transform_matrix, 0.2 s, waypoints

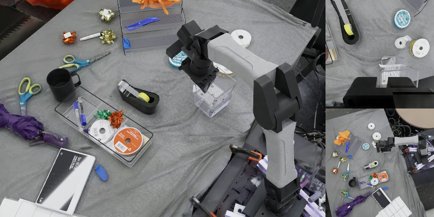R 356 -152 169, 17 -13 -98, -19 -98 10, 1. Camera 55 479 1151, 32 -43 -85, -80 -59 0
matrix: 0.967 -0.191 0.170 0.356 -0.171 -0.977 -0.129 -0.152 0.191 0.096 -0.977 0.169; gripper: 0.001

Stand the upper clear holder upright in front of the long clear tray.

matrix: 0.963 -0.159 0.217 0.360 -0.130 -0.981 -0.142 -0.103 0.236 0.108 -0.966 0.179; gripper: 0.000
